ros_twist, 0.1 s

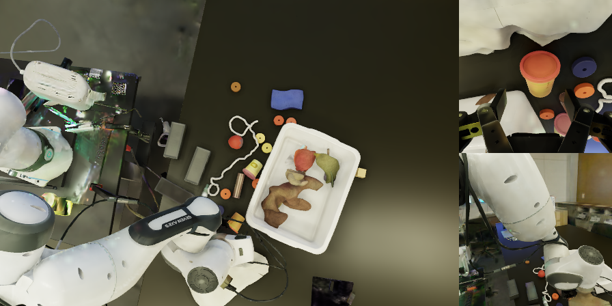R 601 -110 63, 18 33 -93, -88 47 -1, 74. Camera 568 -47 1139, -3 15 -99, 98 18 0

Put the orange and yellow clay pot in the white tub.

twist: {linear: {x: -0.017, y: 0.008, z: -0.060}, angular: {x: -0.07, y: 0.07, z: -0.01}}
gripper: {position: 0.074}
